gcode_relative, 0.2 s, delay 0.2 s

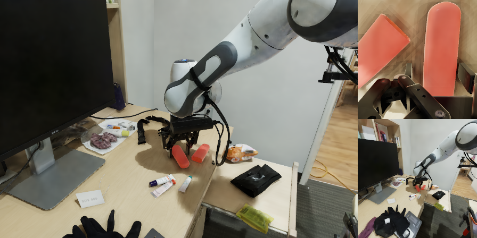R 666 -244 8, 0 1 -100, 58 81 1, 64. Camera 262 384 536, 49 -74 -46, -82 -57 5

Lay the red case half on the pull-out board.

G91 G1 X-0.4 Y0.2 Z3.8 A0.2 B0.0 C0.0 S24.2
